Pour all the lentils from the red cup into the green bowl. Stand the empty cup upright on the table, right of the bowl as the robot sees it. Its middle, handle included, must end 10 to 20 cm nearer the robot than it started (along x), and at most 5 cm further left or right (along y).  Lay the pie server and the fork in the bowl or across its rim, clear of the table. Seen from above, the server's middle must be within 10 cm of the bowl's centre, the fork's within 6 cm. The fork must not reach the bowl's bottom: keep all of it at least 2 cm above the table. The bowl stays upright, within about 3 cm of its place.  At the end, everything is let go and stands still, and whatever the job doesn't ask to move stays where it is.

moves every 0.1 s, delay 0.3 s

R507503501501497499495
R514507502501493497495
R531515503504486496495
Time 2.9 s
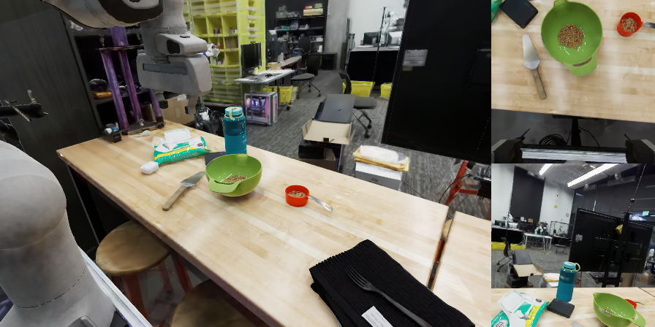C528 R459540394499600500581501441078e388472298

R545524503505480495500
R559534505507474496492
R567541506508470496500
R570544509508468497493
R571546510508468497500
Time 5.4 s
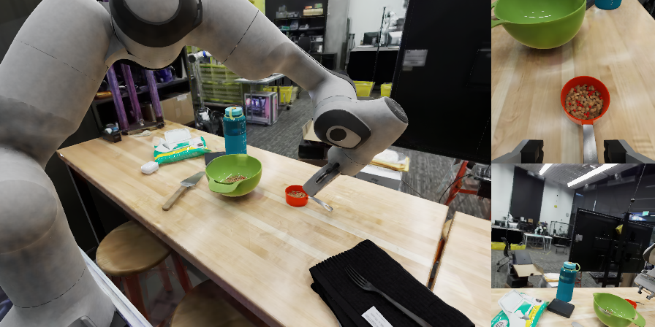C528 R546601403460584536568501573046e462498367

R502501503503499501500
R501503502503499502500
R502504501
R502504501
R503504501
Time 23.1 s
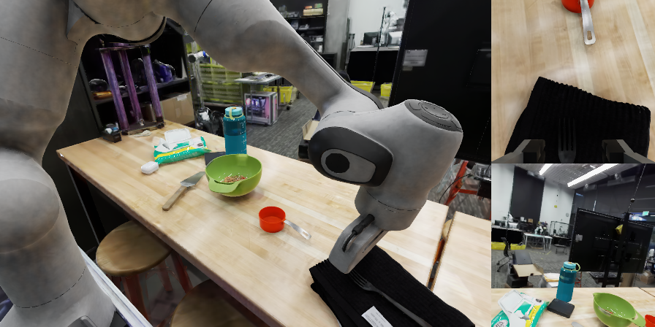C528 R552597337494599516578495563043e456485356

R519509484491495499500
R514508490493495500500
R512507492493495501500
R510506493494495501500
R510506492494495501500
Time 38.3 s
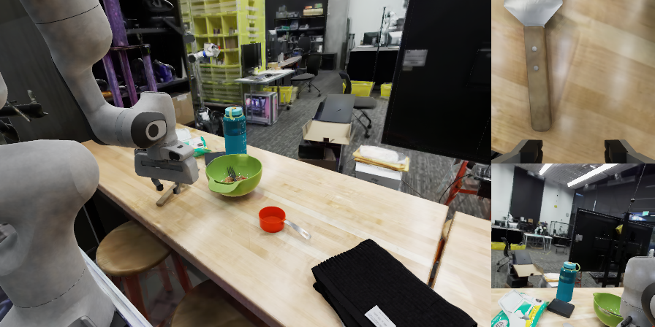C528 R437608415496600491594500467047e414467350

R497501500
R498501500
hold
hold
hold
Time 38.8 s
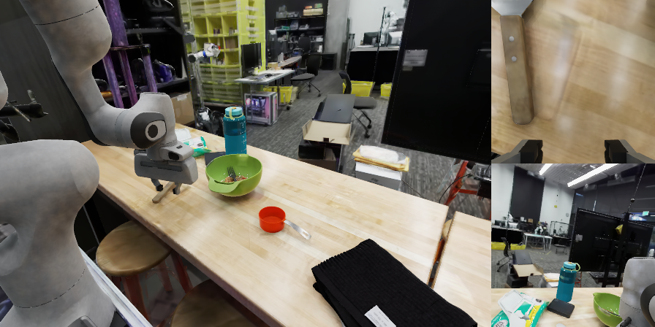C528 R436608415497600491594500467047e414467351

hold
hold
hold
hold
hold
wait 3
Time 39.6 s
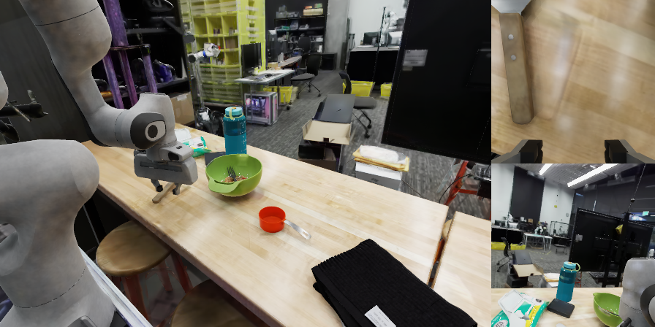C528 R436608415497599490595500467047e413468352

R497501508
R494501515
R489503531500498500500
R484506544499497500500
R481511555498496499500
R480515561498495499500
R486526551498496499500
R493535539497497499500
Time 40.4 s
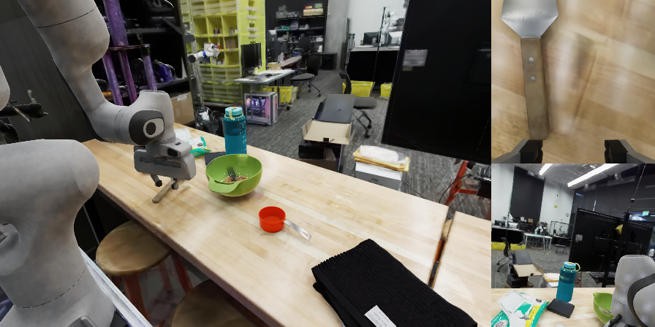C528 R433608423496600493594501467047e411469356

R500536522497498500500
R505533511
R506520506
R505509505
R502500504
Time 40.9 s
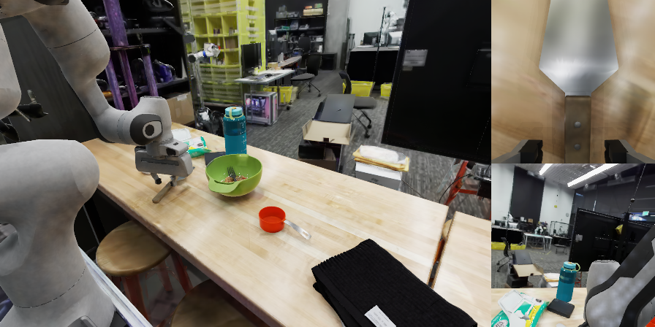C528 R427617438498599490596499471047e403477372

R500500500500500500500
hold
hold
hold
R500498500500500501500
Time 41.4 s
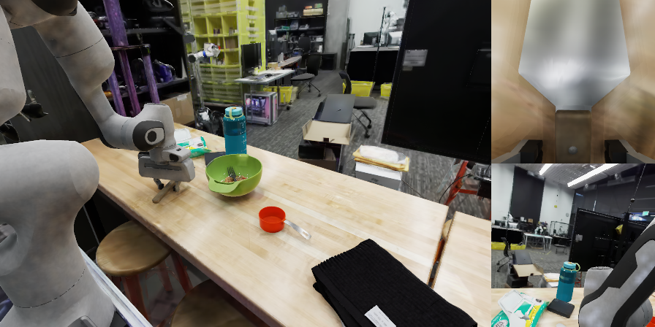C528 R428621439498599489596498471047e402481377

R500496500501501501500
R500496500501501501460
R500496500501501501460
R500496500501501501469
R500496500501501501480
R500496500501501501480
R500496500501500501480
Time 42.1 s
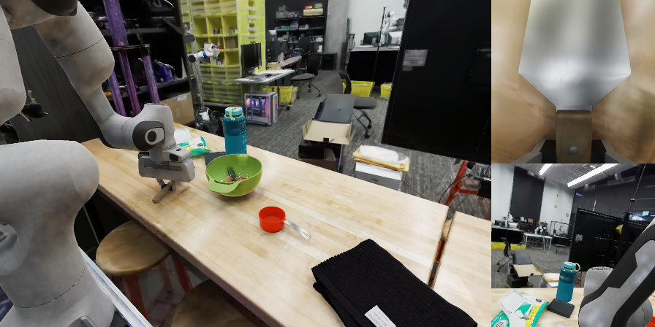C528 R428621439498599489596499471021e402481377

R500485500
R500475500
R500450500
R500429497
R506413493499503501490
R512406489500507501490
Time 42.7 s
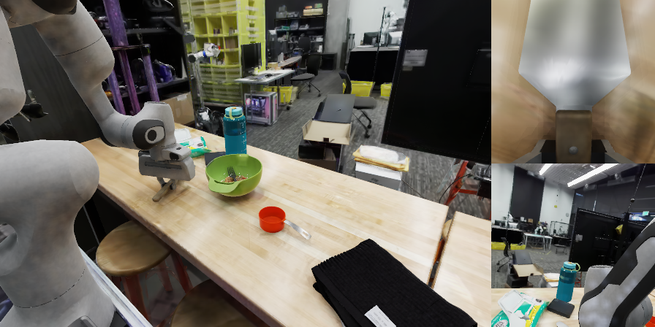C528 R428619440498599490595499470021e403479374

R532423482500514501490
R549442478500520500490
R566467474499525500490
R575485473498528499490
R579494474497529498490
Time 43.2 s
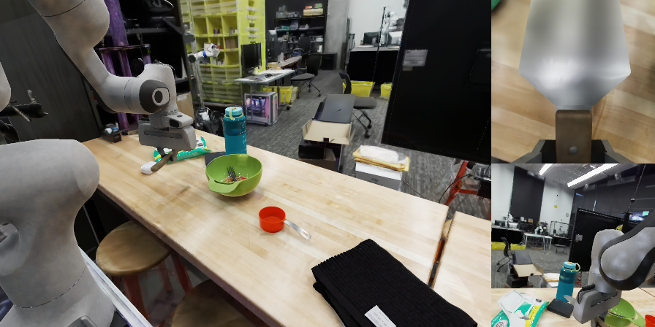C528 R434591441495599491593501462021e411469356

R579496478496530498490
R570500484496527498490
R563506489497525499490
R543524495496518499490
R528540499495512498490
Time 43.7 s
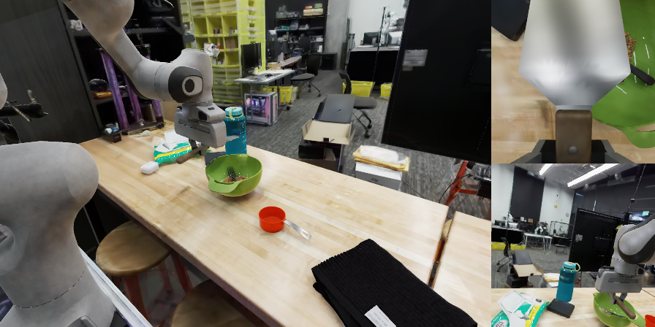C528 R463584431491599495574503432021e418467349

R514543502495505498490
R508540504496501497490
R505528505496500497490
R505516505498499498490
R505507504
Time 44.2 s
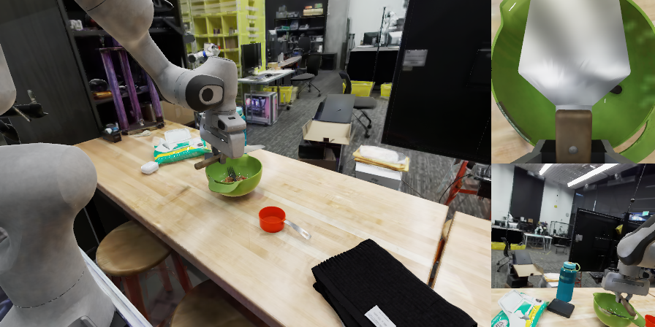C528 R476591428489599496558503419021e420470356

R505502503
R505502502
R504502502
R503503502
R501503502
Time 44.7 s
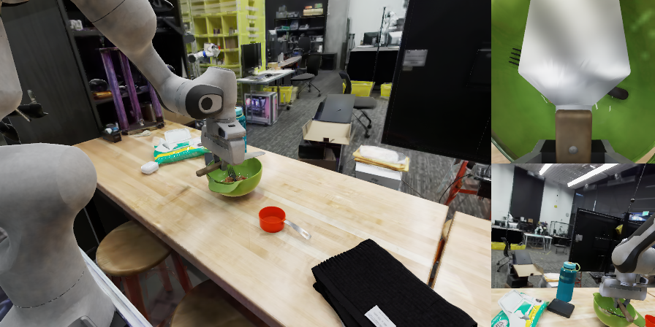C528 R476596429491599494558500419021e419472362

R501503501
R501503501
hold
hold
hold
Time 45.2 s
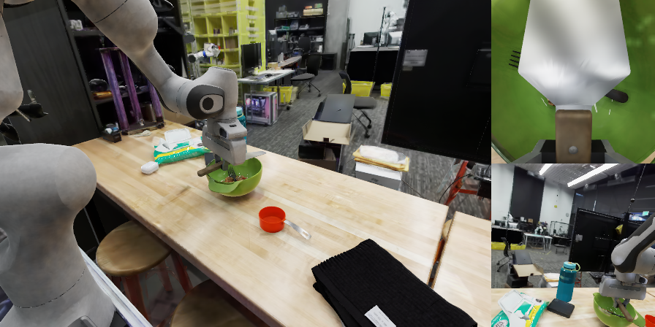C528 R477596429491599494559500419021e419472363

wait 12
R499501499
R499504499
R499504499500500500530
R499504499499500500530
R499503499499500500528
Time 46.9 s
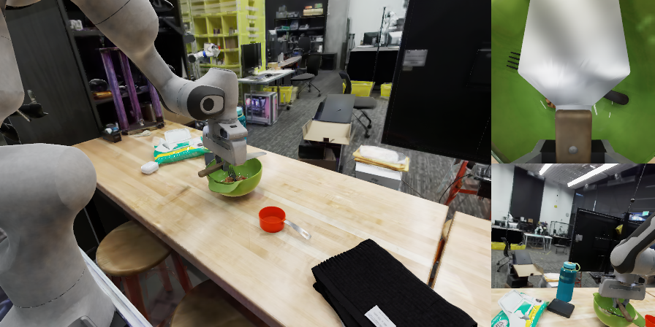C528 R477597429491599494559500419021e419473364

R499503499499500500507
R500503499
R500503499
R500503499
R500503499
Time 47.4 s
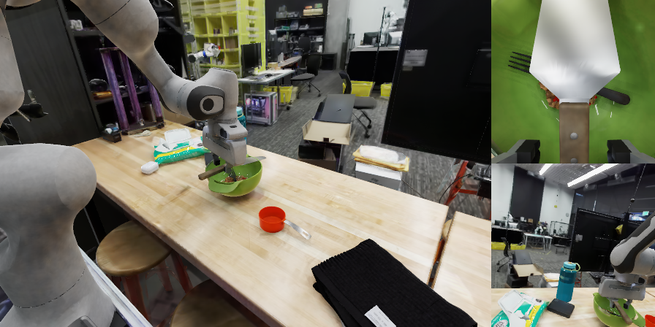C528 R477597430491599494559500419050e419473364

R500503499
R500493499499500500510
R500482499500500500510
R498458497500500500513
R496435493500500499508
R489418484500501500513
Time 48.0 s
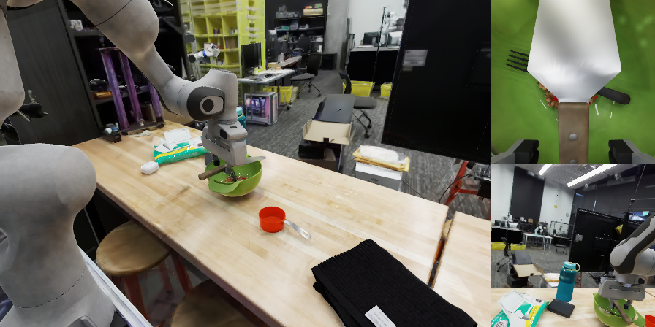C528 R477597429491599493559500419056e419473363

R480411475502501501509
R477425472503501501511
R477443471503501501506
R482468476
R486486483
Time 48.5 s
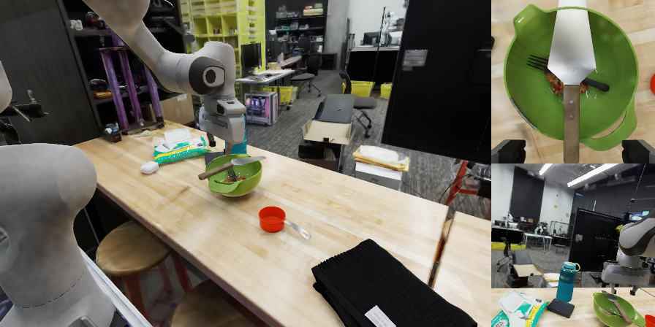C528 R476578428492599491559497420074e421468349

R491497489
R494500492
R496500493499501497500
R497498494499501497500
R497497495
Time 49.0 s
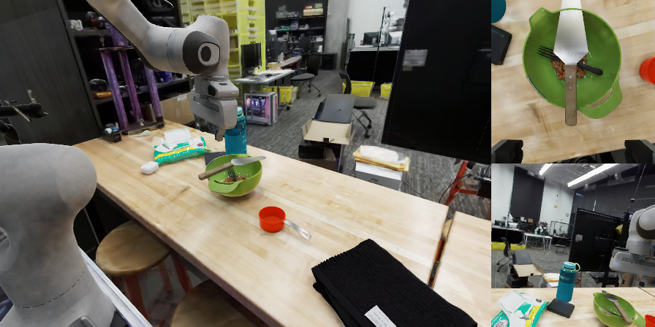C528 R472567423489599494559502419077e423465332

R497497496
R497496497
R498497498
hold
hold
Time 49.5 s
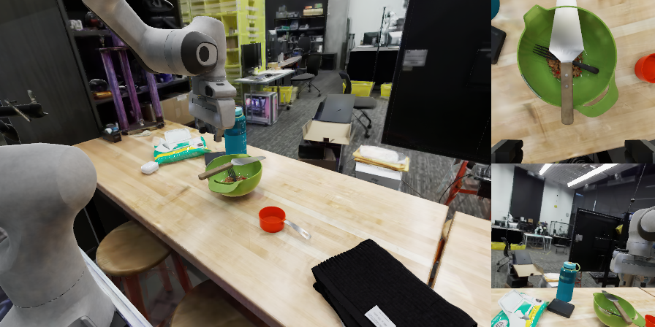C528 R471567422492599492558499419077e423465331

R501502501
R502502501
R502502501
R503502501
R503502501
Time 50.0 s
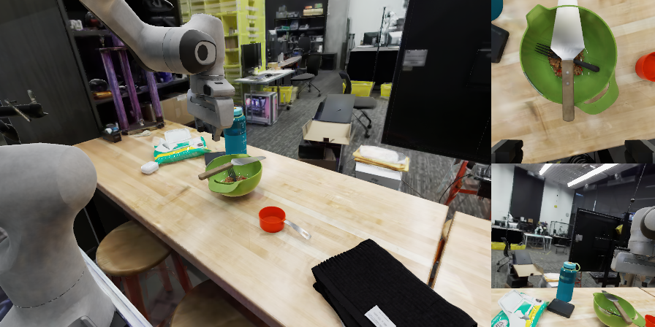C528 R471566421491599494558500419077e423465328

R502502501
R502502501
R501502501
R501502501
R501502501
R501502501
R502502501
R502501501
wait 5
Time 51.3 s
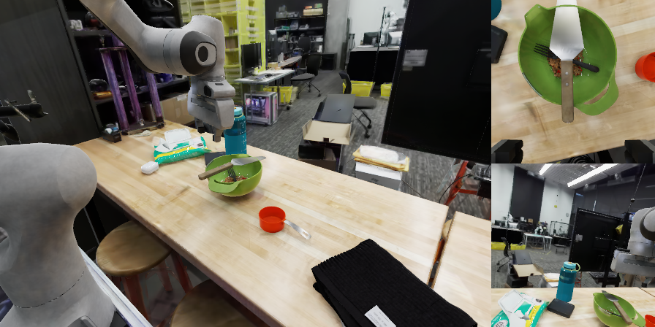C528 R471567421491599493558500419077e423465329

hold
hold
hold
hold
hold
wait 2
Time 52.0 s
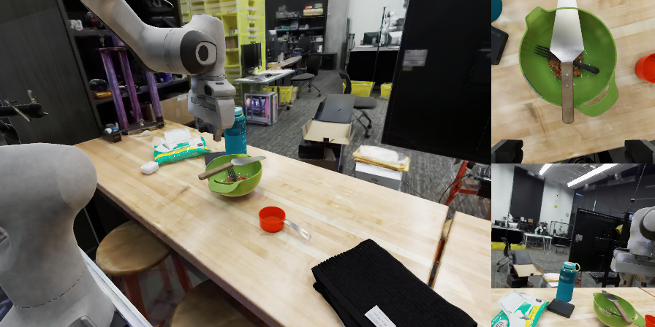C528 R471566421492599494558500419077e423465329

hold
hold
hold
hold
hold
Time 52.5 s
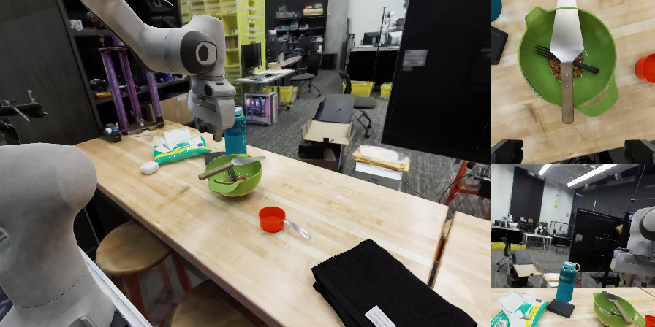C528 R471566421492599493558499419077e423465329

done
